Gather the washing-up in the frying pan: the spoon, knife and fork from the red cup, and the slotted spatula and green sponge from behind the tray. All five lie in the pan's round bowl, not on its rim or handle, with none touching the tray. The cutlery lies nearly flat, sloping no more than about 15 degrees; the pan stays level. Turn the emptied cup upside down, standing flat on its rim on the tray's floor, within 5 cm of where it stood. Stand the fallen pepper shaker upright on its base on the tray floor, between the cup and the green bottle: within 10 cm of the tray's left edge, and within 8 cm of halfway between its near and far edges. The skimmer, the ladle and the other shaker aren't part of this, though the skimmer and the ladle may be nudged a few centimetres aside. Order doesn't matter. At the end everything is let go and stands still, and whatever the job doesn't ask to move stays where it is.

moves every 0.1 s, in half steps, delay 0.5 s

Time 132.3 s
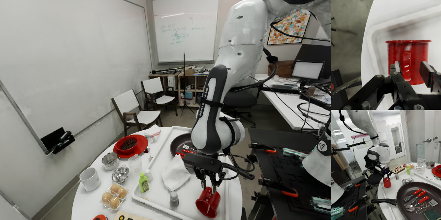C526 R534641337495593463421519558035e578479359

R468512489458508555500
R464508484459508556500
R460504483465508548500e613630594
R455500484470506541500e586608565
R452498486479504530500
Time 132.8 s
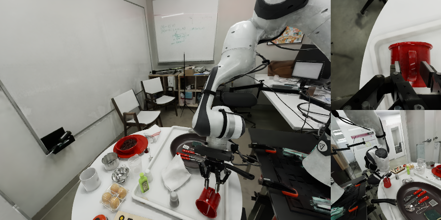C526 R537641337475580445418513556035e594489386

R454496488486504521500
R458496490491502514500
R462494491492500512500
R466496496494500511500
R469498496492502510500
